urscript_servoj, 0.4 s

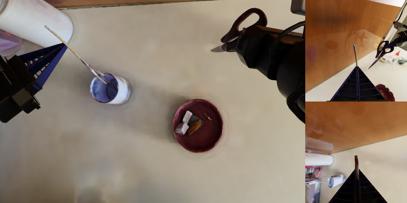R joints -25 -42 -4 -114 -62 80 -52, 464 -200 236, 58 44 -69, -3 -83 -56, 6. L joints -9 53 -9 -127 71 31 93, 432 95 306, 65 -72 -23, -68 -69 24, 2. Camera 303 -200 861, 7 24 -97, 2 -97 -24
servoj([-0.4440, -0.7300, -0.0739, -1.9856, -1.0810, 1.4006, -0.9092]) # right
rq_move(241) # right
servoj([-0.1615, 0.9264, -0.1585, -2.2180, 1.2405, 0.5432, 1.6241]) # left
rq_move(250) # left

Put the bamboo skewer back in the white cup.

rq_move(255) # right
servoj([-0.0927, 0.8346, -0.2589, -2.1147, 1.2291, 0.4089, 1.7547]) # left
rq_move(255) # left
